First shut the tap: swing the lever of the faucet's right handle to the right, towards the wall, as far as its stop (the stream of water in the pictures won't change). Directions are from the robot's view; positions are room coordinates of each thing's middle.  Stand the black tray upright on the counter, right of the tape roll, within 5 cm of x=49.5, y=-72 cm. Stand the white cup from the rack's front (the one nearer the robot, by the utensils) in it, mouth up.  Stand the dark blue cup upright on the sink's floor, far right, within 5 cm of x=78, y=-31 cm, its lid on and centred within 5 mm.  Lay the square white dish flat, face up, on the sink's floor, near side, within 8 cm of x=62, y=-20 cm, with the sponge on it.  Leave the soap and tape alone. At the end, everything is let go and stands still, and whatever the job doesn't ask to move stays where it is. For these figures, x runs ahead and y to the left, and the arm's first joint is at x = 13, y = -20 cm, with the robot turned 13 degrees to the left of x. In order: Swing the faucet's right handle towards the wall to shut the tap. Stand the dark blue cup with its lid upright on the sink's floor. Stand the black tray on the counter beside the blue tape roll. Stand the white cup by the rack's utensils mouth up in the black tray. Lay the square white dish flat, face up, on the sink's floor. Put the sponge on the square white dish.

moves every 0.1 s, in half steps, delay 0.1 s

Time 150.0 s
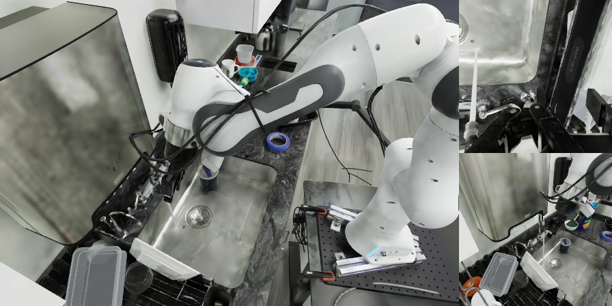C546 R463644347472593478481472406049e598555355

R500504435507506514500
R506504431506506513500
R509502430505508515500
R510502426507508516500
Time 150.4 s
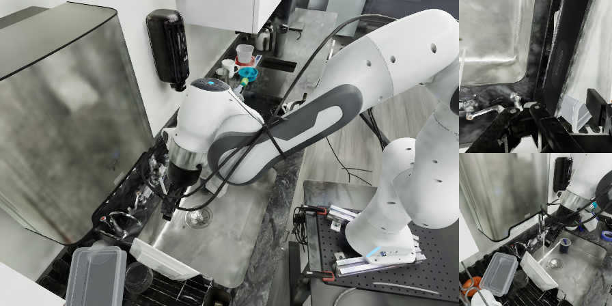C546 R464646336466592481480473406049e601554353

R511500435506508513500
R512498442504506512500
R510496454504506512500
R507496462502506512500
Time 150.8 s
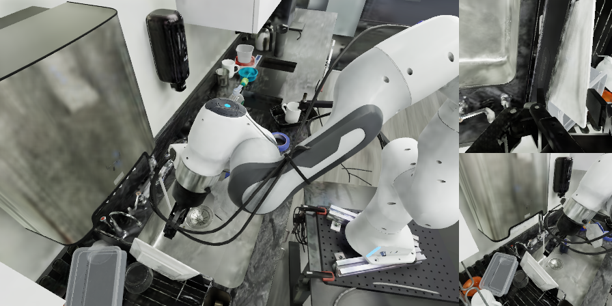C546 R467647326461591484479474406049e604553351

R505496465503504510500
R502494468503504510500
R500494474501502507500
R498492478501502507500
